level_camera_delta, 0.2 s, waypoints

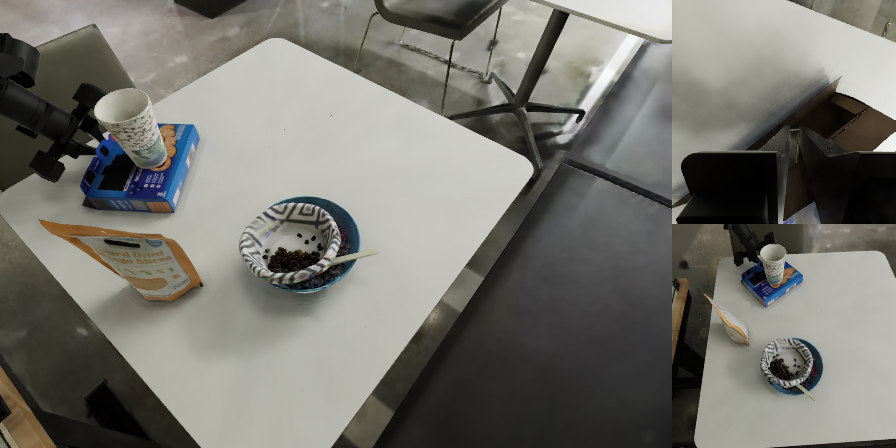R -454 540 554, 37 89 25, 47 -42 78, 7. Camera 572, 0 82 57, 100 0 0

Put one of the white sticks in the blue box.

R499500500500499500513
